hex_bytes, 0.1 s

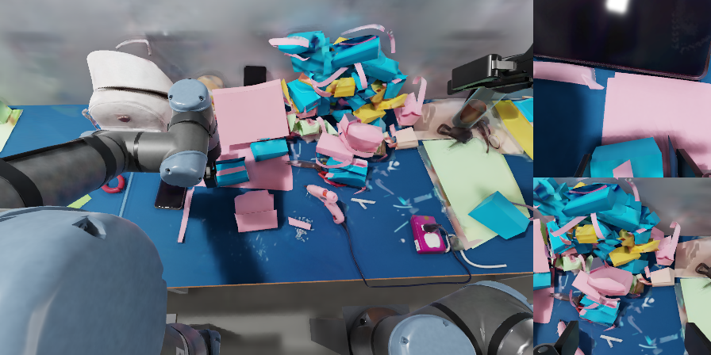R 333 317 316, -2 87 49, 100 0 4, 88. L -134 713 366, 0 100 0, -13 0 99, 73. Camera 743, 2 90 44, 100 -3 0

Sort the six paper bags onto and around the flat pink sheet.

8008008008008008000038047F88018008008002BD
